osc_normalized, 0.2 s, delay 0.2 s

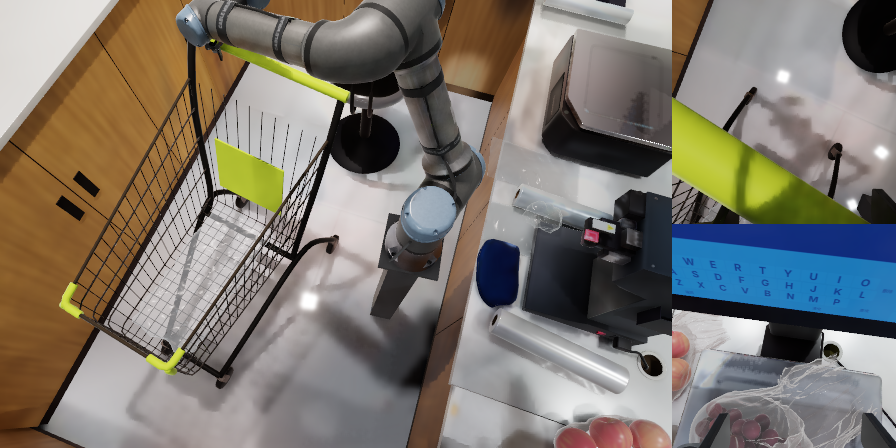R 380 -385 411, 48 1 -88, 1 -100 0, 87. L -593 717 158, 0 0 -100, 94 34 1, 88. Camera -113 -96 1048, -9 39 -92, 97 23 0

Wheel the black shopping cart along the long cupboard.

[0.000, 0.000, 0.000, 0.000, 0.000, 0.000, -0.99, -0.057, -0.046, -0.009, -0.008, 0.008, 0.011, -1.00]
